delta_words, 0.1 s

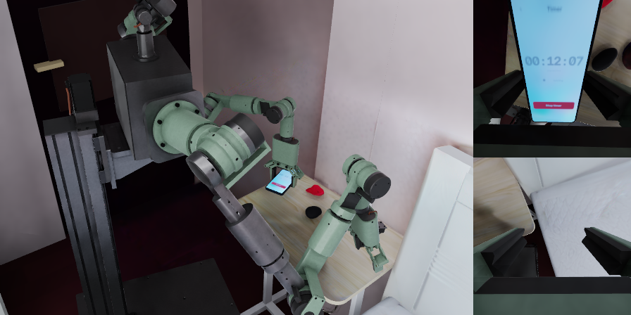R 351 1001 988, 26 96 8, 34 -1 -94, 75. L 175 1179 1558, 0 100 1, 84 1 -54, 74. Base. Camera 1290, 0 56 83, 100 0 0

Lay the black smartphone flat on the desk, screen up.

R right 0 tipaway 0 L right 15 up 15 near 9 ccw 8 tipleft 1 close 14 B500500500
